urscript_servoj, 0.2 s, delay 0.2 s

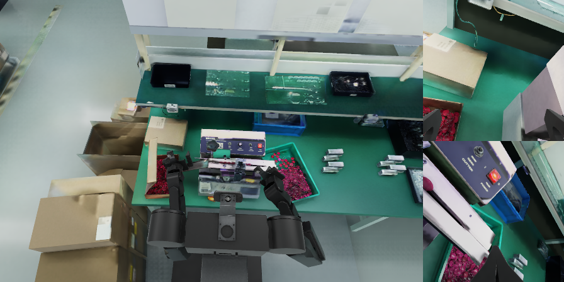R joints 1 30 11 -134 8 21 68, 366 -218 342, 88 -4 -47, 36 -59 72, 0. L joints -1 2 8 113 14 5 -44, 443 240 280, 93 2 -36, 13 -95 29, 99. Camera -180 45 1502, 51 2 -86, 6 -100 1
servoj([0.0166, 0.5155, 0.1954, -2.3456, 0.1369, 0.3639, 1.1836]) # right
rq_move(255) # right
servoj([-0.0102, 0.0403, 0.1356, 1.9753, 0.2447, 0.0803, -0.7625]) # left
rq_move(2) # left

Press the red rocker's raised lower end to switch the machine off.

servoj([-0.1533, 0.2744, 0.1321, -2.1927, 0.0034, 0.1906, 1.3417]) # right
servoj([-0.0088, 0.0362, 0.1393, 1.9770, 0.2494, 0.0793, -0.7665]) # left
